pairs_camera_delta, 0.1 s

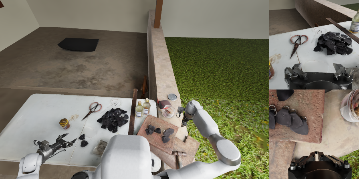R 424 333 1113, 0 69 72, 40 -66 64, 7. L -488 368 975, 35 -16 92, 90 32 -28, 88. Camera 1151, 0 -69 -72

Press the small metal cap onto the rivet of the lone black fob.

R: position x=-1 y=-1 z=+0 rotation rx=+0.0 ry=-0.1 rz=+0.1 grip=-4
